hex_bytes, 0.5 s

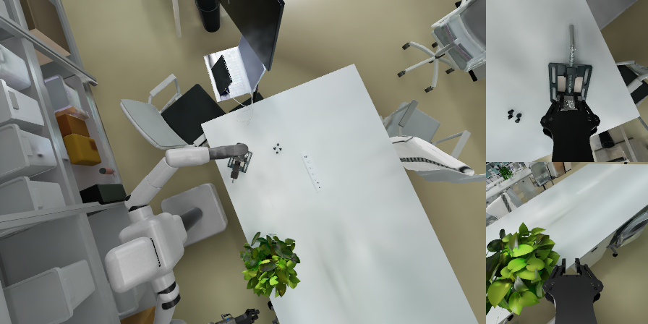R 71 1074 -697, 84 54 -3, -19 24 -95, 24. L -20 1246 137, -2 100 -6, -96 0 28, 24. Camera 1332, 0 100 10, 100 0 0

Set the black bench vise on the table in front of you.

7FE7FD8008018007FFAB77978668158197C587AABF
